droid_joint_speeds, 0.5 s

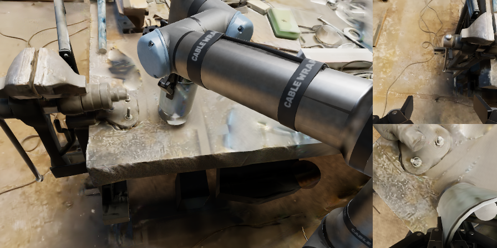R joints -66 -103 -98 -71 95 -20, 548 -182 134, -7 7 -100, 69 -72 -10, 5. L joints -45 -53 -111 -86 70 41, 375 366 369, 46 -3 -89, 1 -100 3, 87. Camera 76 0 699, 52 -28 -81, -29 -95 14

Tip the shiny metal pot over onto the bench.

[0.00, 0.00, 0.01, -0.01, 0.00, 0.00, 1.00, 0.00, 0.00, 0.00, 0.00, 0.00, 0.00, 0.00]
